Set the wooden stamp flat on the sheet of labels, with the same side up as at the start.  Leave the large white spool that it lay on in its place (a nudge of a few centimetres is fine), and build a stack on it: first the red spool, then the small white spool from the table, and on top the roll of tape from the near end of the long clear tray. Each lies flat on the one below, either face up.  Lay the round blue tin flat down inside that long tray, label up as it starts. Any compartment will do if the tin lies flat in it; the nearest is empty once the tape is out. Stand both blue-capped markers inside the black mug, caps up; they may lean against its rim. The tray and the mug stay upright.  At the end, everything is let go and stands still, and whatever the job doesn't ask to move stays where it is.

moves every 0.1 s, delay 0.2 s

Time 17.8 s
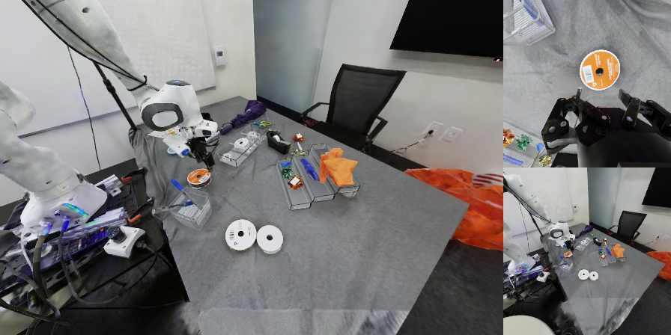C542 R445624390500600499432500573088e386467358

hold
hold
R499499498
R499499498
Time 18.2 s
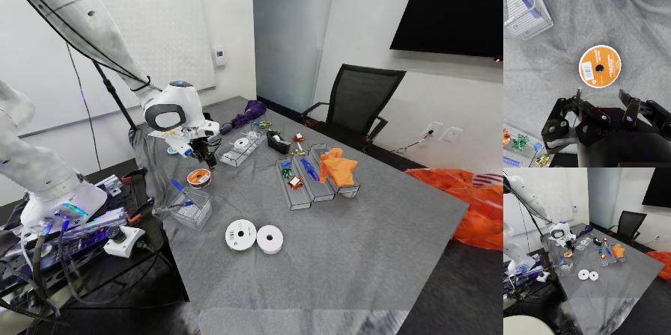C542 R446625391500600500431500573088e387468358

R499499499
R498499499
R498499499
R498499499
R498499499
R498499499
R498499499
R499499499
R499498499
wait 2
R500498500
R500501499
R500504499
R500515499
R501526500
R501533500
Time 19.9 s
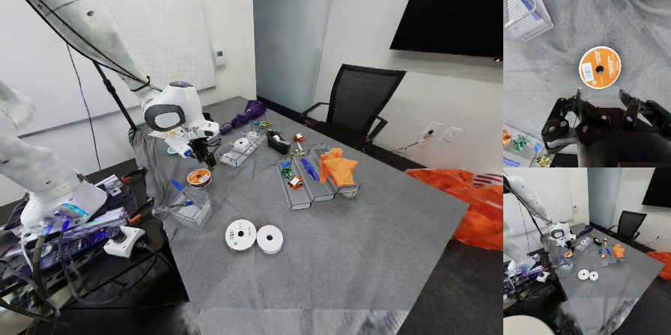C542 R445626390499600500432499573088e388468359

R502537499
R500530496
R499522494
R499514494
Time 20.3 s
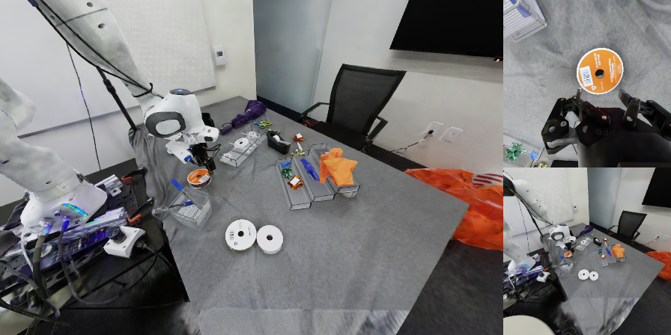C542 R444632390499600501432498573089e391471360

R498509495
R498507495
R498506496
R499505495
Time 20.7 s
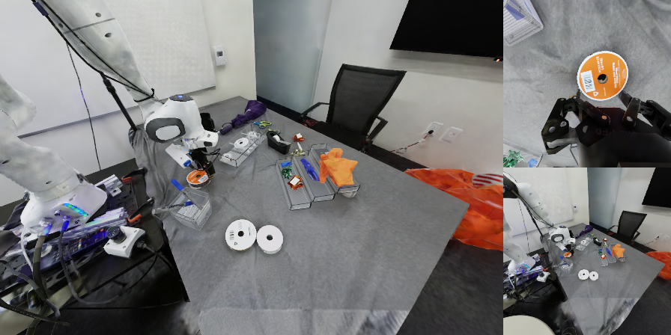C542 R442635388499600501432498574089e393473360

R499504495
R499504495
R498504495
R497504494499499499460
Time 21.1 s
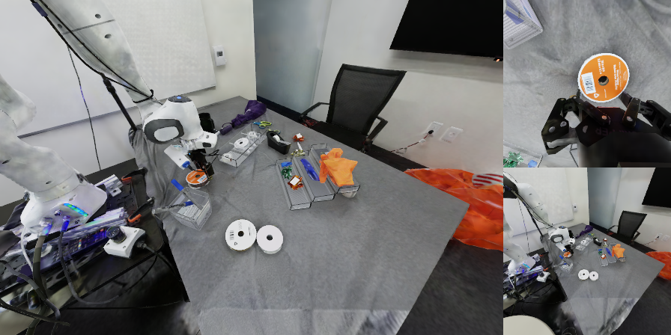C542 R442635388499600501433498574089e393473360

R497504494499498499460
R498503494499498499460
R498504494
R498504495
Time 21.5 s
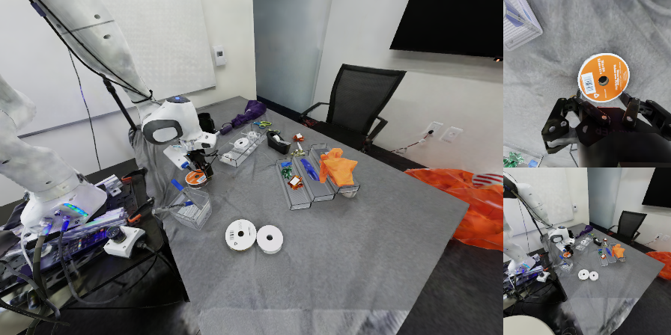C542 R441635387499600501432499574087e393472360

R499504495
R499504495
R499504495
R499504495
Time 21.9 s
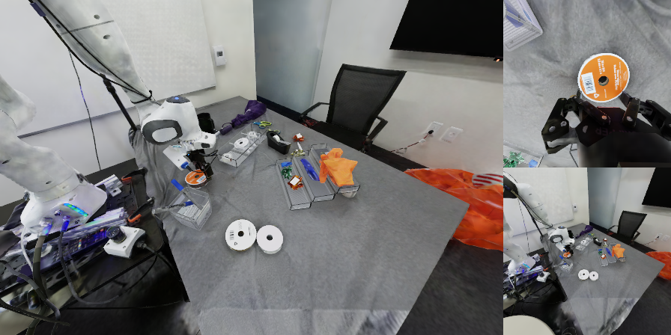C542 R441635387499600501432499573087e393472360

R499504495
R499504496
R499504496
R499501496
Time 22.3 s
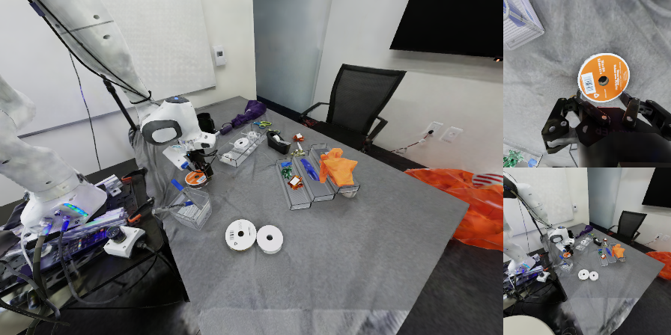C542 R441635387500600501431499573087e392472360

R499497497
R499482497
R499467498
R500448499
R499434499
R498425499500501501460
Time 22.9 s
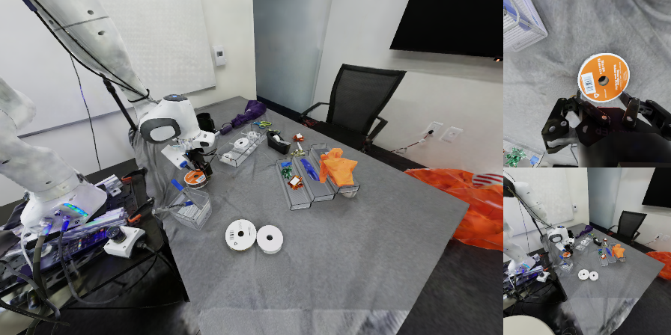C542 R441630386500600500431500572080e387469358

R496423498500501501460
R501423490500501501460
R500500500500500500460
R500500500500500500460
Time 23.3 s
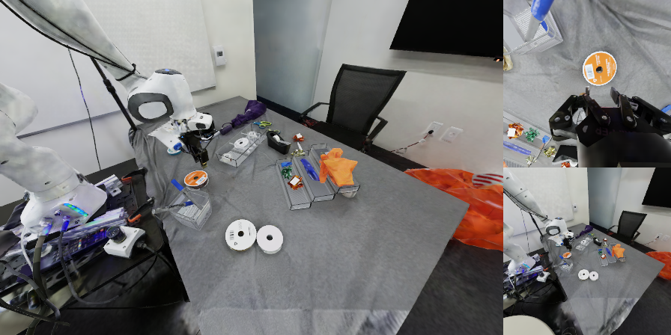C542 R443610385501600500431501572044e375461353

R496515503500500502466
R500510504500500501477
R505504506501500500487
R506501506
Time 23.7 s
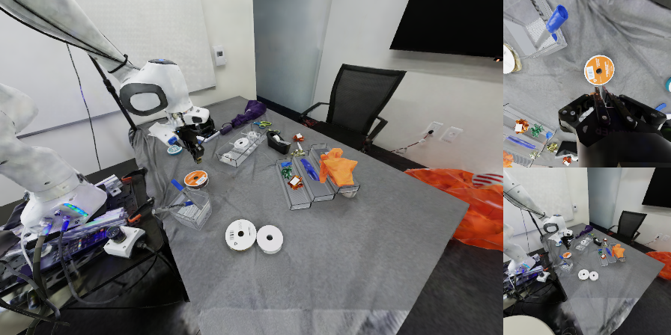C542 R441610384500600499431501572003e370459352

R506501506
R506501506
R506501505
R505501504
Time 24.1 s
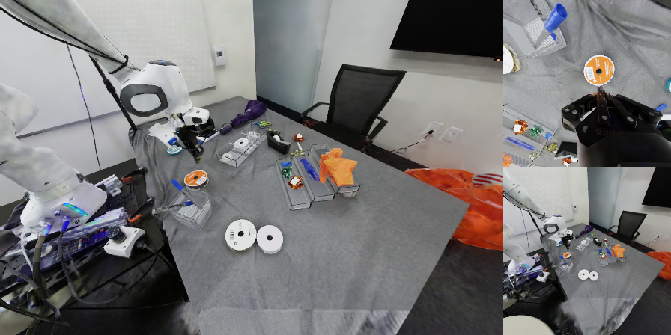C542 R441610384501600500431501572000e370459352

R504501503
R503501502
hold
hold
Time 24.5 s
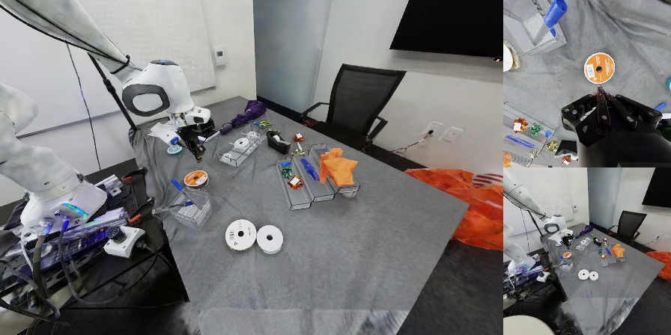C542 R443610385501600500431501572000e371459352

hold
hold
hold
R498499502500497500540
R497499504500494500540
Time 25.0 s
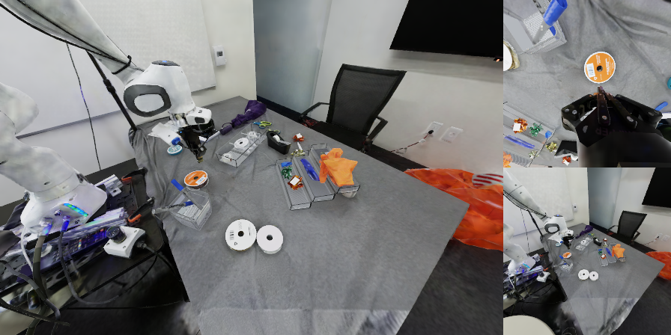C542 R443610385501600500431500572000e372459352

R496499510500486500540
R495499515500479501540
R495499517500476501540
R495500517500476501540
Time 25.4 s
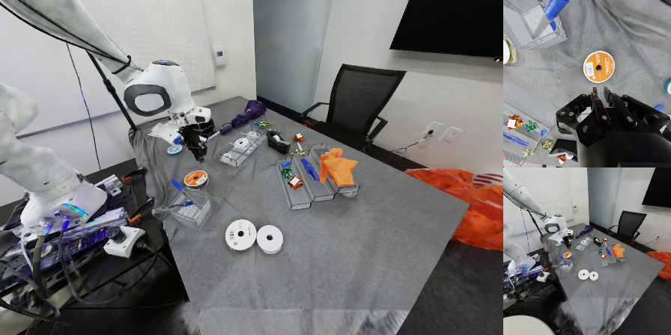C542 R442610388501600500423500564033e372460353

R496500511500483501540
R497500506499490501536
R498500502499495501526
R498500501499498501516
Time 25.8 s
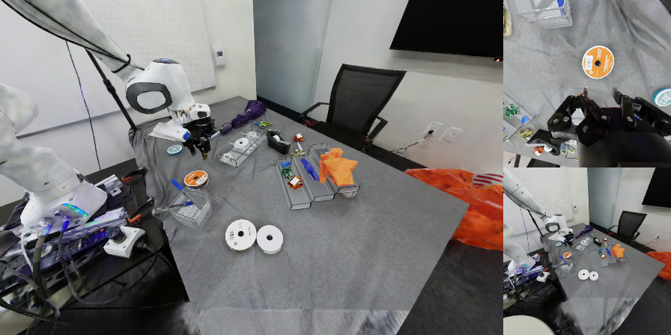C542 R441610392501600501412500548072e372460353

R498500500499498501506
hold
R498501500
R498501500
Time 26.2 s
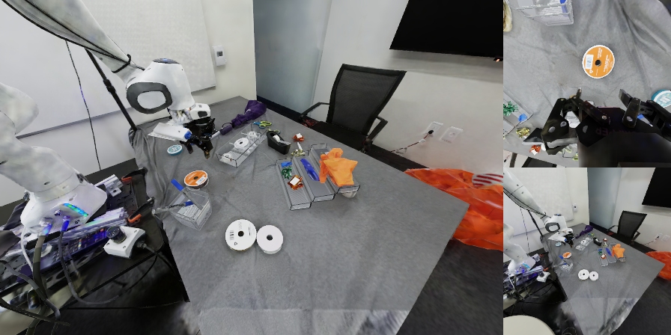C542 R441610392501600501411500546089e372460353

R499509500
R500517500
R501528499
R503536499
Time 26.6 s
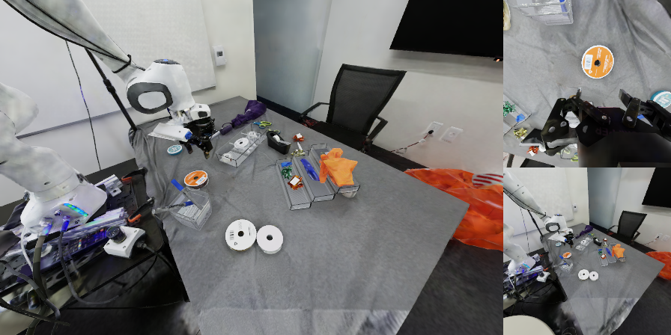C542 R440611392499600501411499546089e374461354

R505541500
R505543501
R505543502501502498500
R505542503501502498500
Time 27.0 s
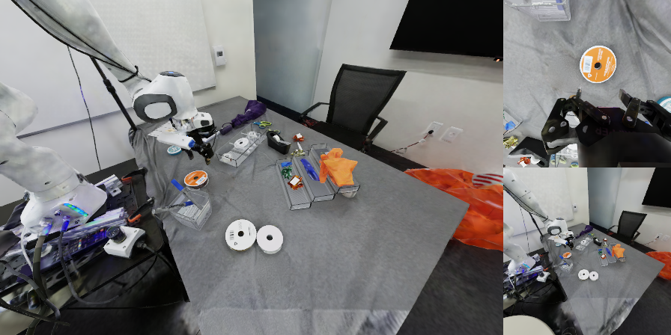C542 R440621391498600500410498544089e382465356

R505540503501502498500
R505538502500502497500
R504528499500502497500
R502519497501502497500
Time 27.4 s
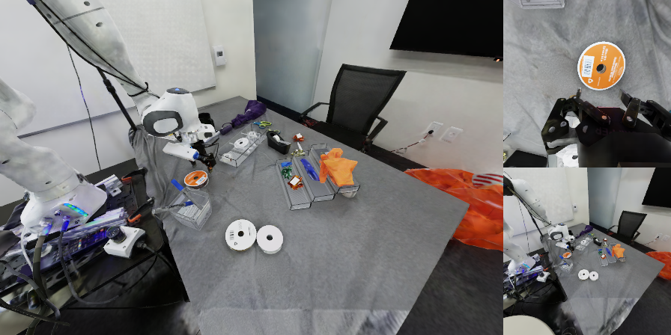C542 R440633391497600500410498544089e390471360

R501509495501502497500
R501502494501502497500
R501499494501502497500
R499498494501502497500
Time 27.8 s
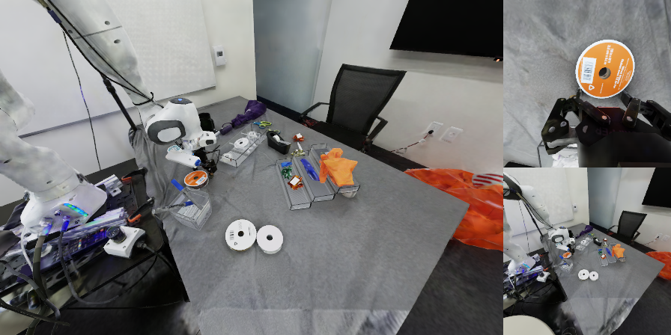C542 R439638390498600500411498545089e395475362

R498498493501501497500
R497498493501501498500
R496498492
R495498491
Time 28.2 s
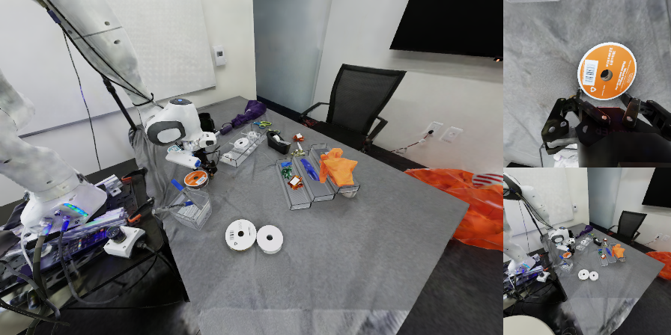C542 R440638389498600500411498545089e395475362

R494498490
R493498488
R493498487501501498460
R492498486501501498460
R491499487501501499460
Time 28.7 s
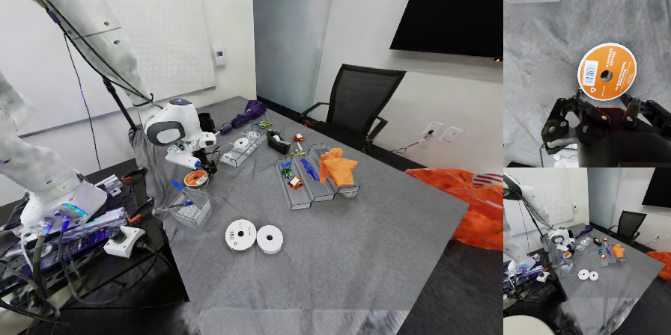C542 R440638389499600500411499545086e394474362

R488503489500501500460
R486503488500501500460
R500500500500500500500
R500500500500500500511
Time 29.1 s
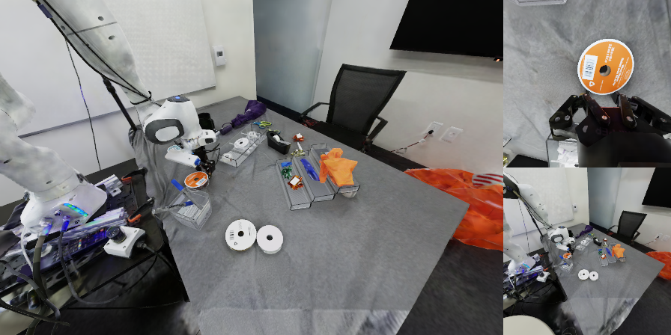C542 R441635389501600501411500545043e393473361

R498501499500500500521
R499498503500500500525
R500498503500500500514
R500497503500500500505
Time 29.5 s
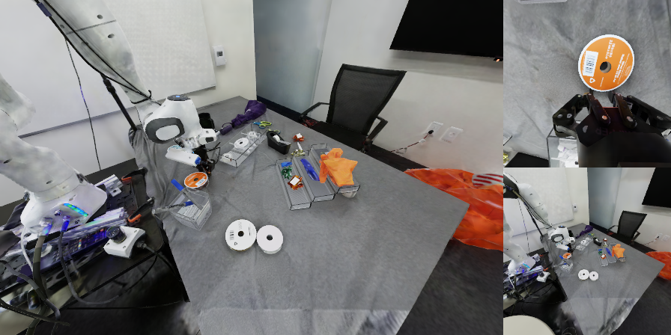C542 R442635390501600501411500545049e393473361

R499498502
R498498501
R498498501
R498498501
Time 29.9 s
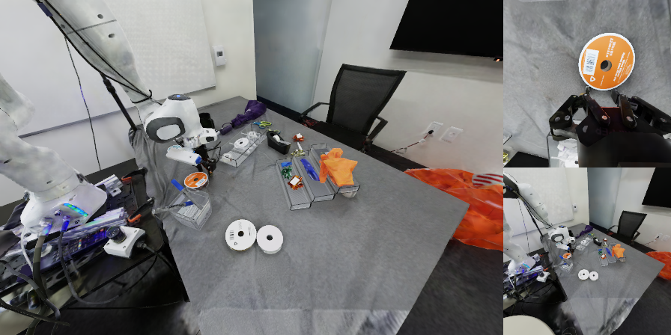C542 R442635390501600501410500544054e393473361

R498498501500501500535
R498498500500501500535
R499498500500501500531
R499498500500501500521
R499498500500501500512
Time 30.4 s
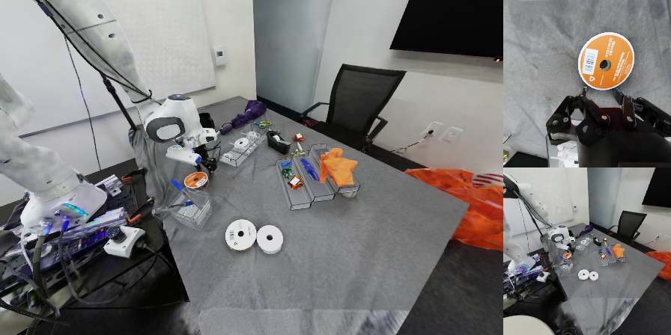C542 R442635391501600501410500544077e393473361

R499498500
R498499498
R497500497
R494502493500501501500
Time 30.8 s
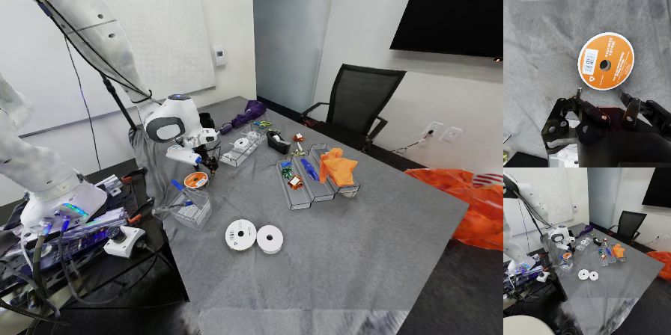C542 R442635391501600501410500544088e393473361

R492504489500502501500
R492504488
R494504488
R497502490
R500501493
